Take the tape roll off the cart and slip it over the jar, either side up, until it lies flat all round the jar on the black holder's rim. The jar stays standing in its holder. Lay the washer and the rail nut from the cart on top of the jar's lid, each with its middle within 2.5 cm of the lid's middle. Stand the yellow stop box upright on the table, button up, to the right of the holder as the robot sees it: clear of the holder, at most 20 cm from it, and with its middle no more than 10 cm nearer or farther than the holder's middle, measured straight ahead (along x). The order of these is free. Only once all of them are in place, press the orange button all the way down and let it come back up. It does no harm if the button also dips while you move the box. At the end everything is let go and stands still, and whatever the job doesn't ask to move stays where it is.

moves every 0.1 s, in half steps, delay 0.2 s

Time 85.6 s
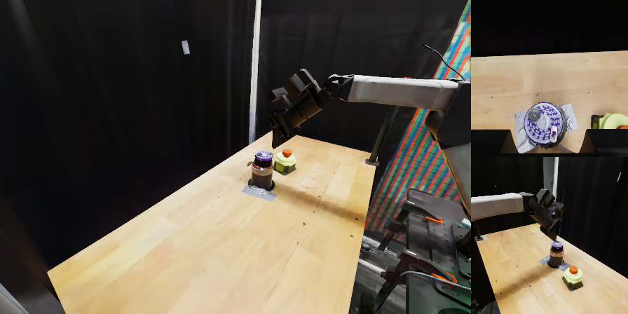C530 R537582401445571544563500578023

R483554520
R483558522
R481560521
R481560521
R481560521
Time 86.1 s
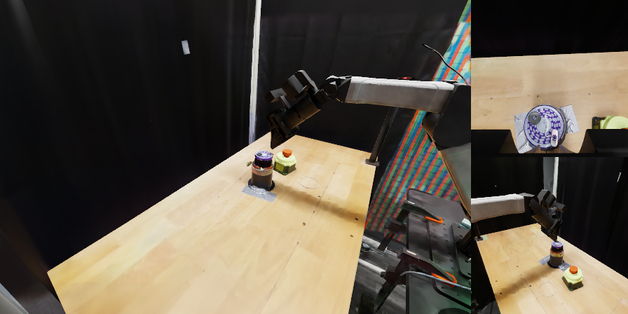C530 R536583402445571544563501578023

R483558522
R485554520
R485554520
R486554519
R486554519
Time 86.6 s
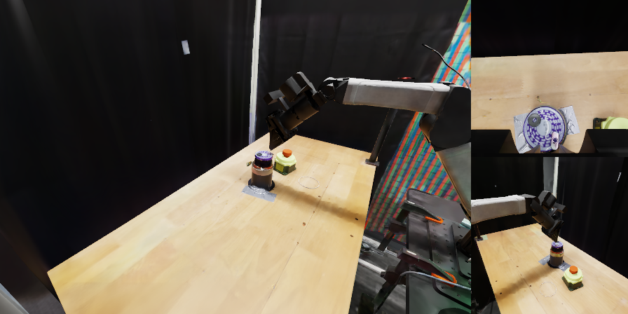C530 R535584403445571544563501578023

R491552516
R494538511
R498514506
hold
hold
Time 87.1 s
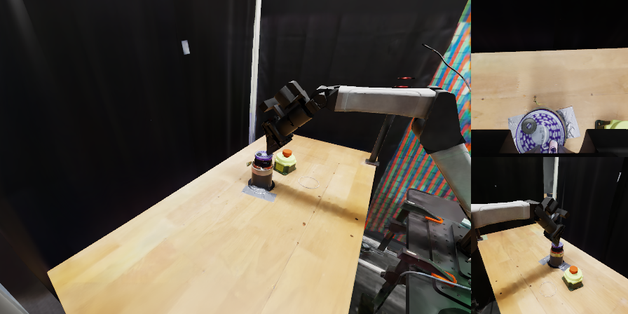C530 R534590405447573543562499578023

hold
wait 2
R499504497497500501495
R499504497498500499495
R499504497498500499490
R501504498498500499493
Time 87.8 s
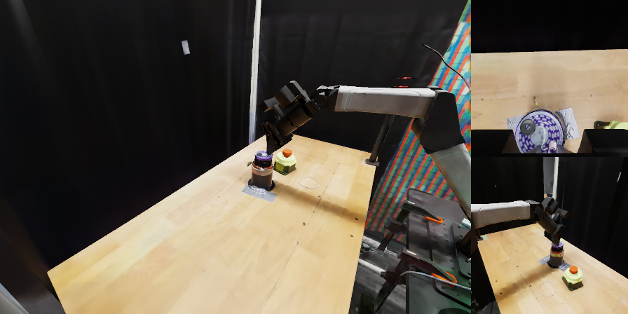C530 R534590405446572543562499578015

R501504498498500499495
R503504499500502500495
R503502499500502500495
R503502499498502499495
R503500499498502499505
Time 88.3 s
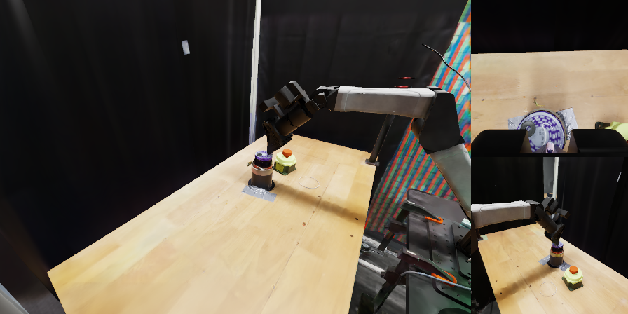C530 R533590405446572543562499579009

R503496499
R498492499
R496488499
R492490500
R493494496
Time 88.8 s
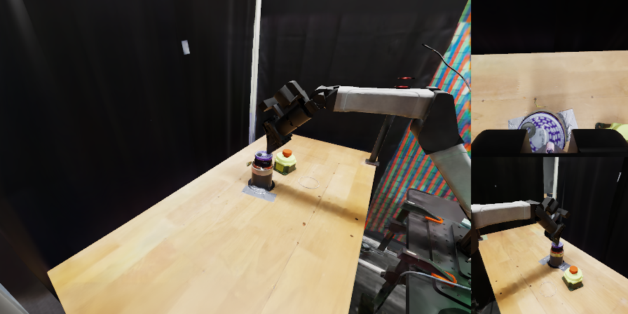C530 R532589406445571544562500579009

R495496494
R499502491
R500506487497500495500
R502506488
R502506486
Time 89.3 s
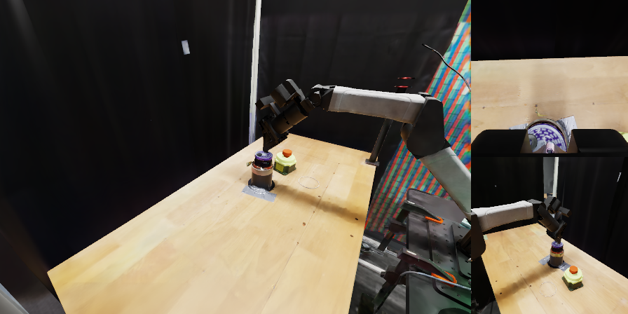C530 R530589407445571544562500579009

R504504489
R504506487
R504506487
R504506489
R504506489
R502506488
R504506489
R504504493
R504502493
R504502493
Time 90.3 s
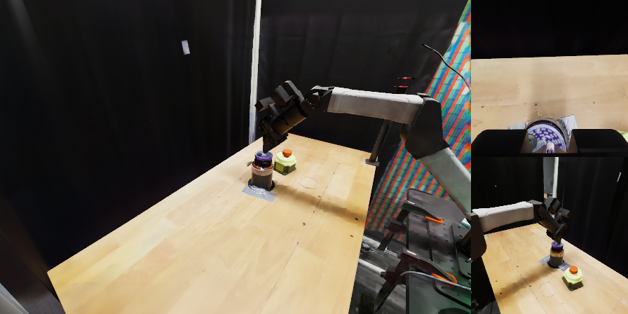C530 R530590407446572544562500578009

R504502493
R504502493
R504502493
R504502493
R504502495
R504502495
R504502495
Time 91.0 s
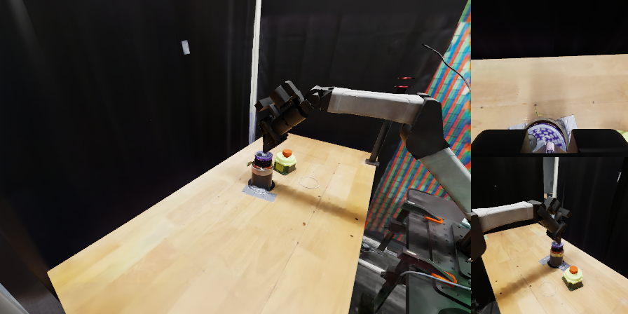C530 R530590407446571544563499578010

R504502495
R504502495497498497514
R504500495497498497509
R504500495498498499506
R501500496
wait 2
R508478496
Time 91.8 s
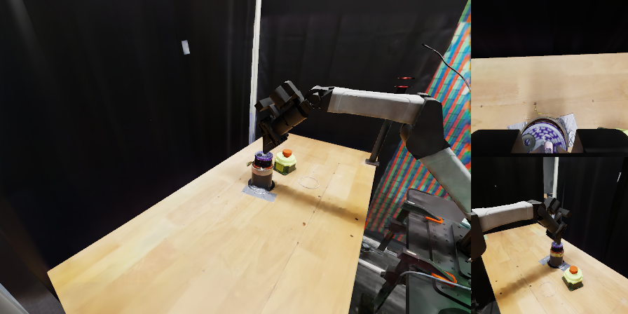C530 R530590407447572544563499578015

R515456492501500503500
R534446504
R551438518501504503500
R558438543503506505500
R558440569504510508500
R560444588508512509500
R559446592508510507500
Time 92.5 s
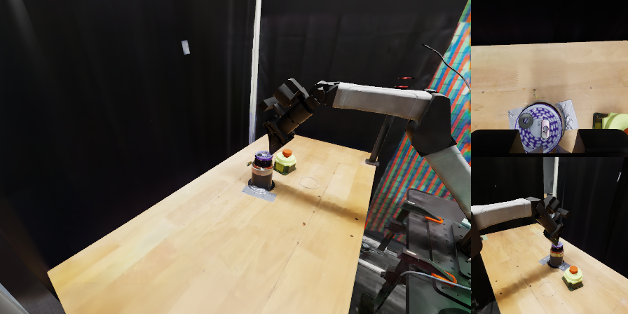C530 R540589407452579540564501576016

R552442588512508510500
R545436583512506510500
R540444586513506511500
R539448588513506511500
R523470574512504508500
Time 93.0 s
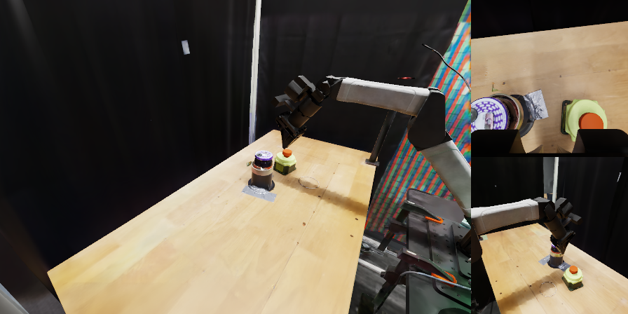C530 R553585419457581540570501572016

R517498566509502505500
R506516561509500505500
R503526558510500503500
R499524556510502503500
R490516558515502507500
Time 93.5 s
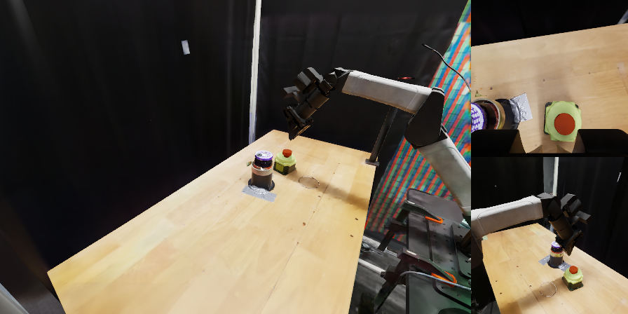C530 R559586424458582539571502571016

R485514556516502509500
R481514555515502511500
R480504557517502512500
R477494560520502515500
R476494562520502515500
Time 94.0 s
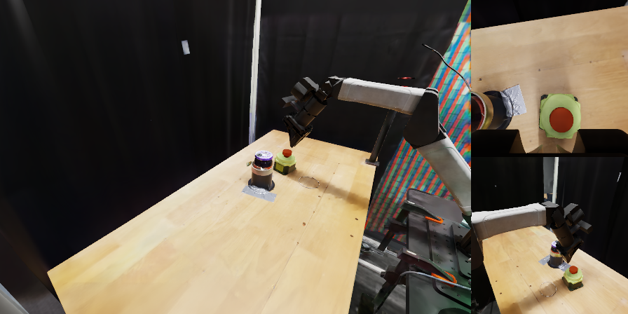C530 R560593424462585537571502570016

R479500559519502514500
R481492559520502515500
R482488557520502515500
R483478555520502515500
R480466557522502515500
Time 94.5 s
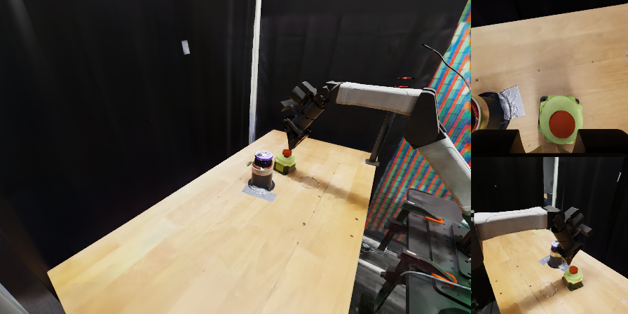C530 R560597425462585536571502570016

R480464557522502515500
R481464555522502515500
R481466553520502515500
R480468544519502514500
R480472531515500511500
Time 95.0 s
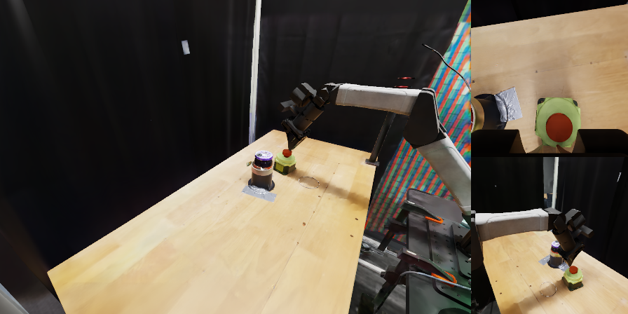C530 R560596428460583539571501570016

R482482517510500507500
R489492507505500504500
R496500501
R499506496
R501508496
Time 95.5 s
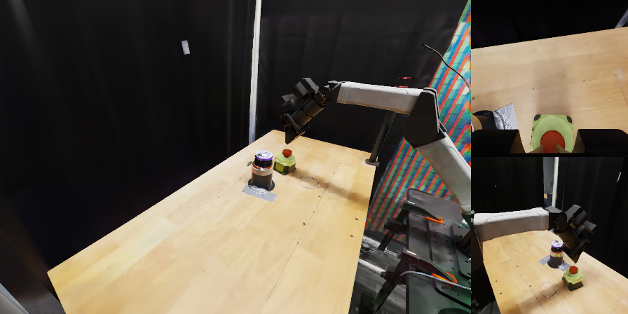C530 R557592432455578544571501570016

R501508496
R502508494
R501508496
R501508496
R503506497
R503506497
R503506499
R504520499
R506536500
R508548500
R507538498
R499504504505500504500
R496490507506500506500
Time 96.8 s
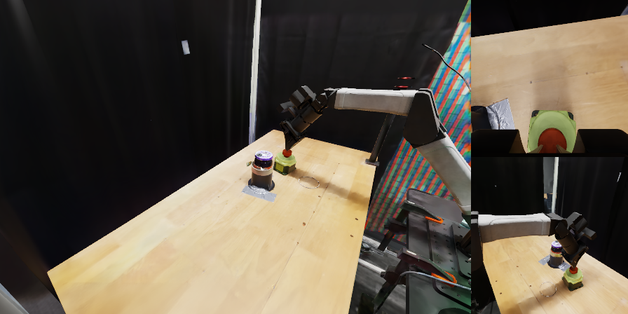C530 R559602431459581542571500570016

R496496507506500506500
R499502504505500506500
R499508502
R499514502
R499520502
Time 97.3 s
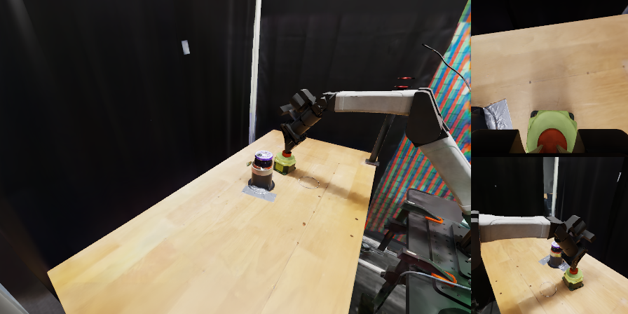C530 R558602432457579543571500570016

R502520501
R505520497
R506520495
R508520494
R508520494
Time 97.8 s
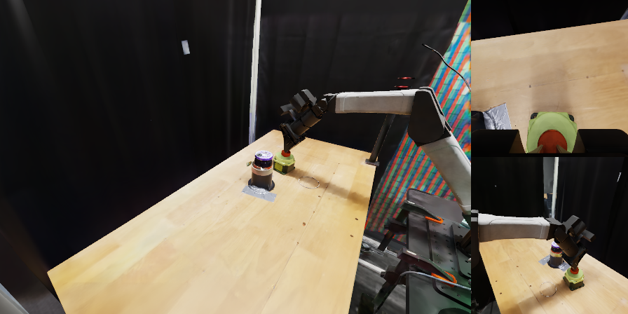C530 R557602433455577545571500570016

R509520492
R509520492
R509520492
R509520492495500496500
R509520492495500496500
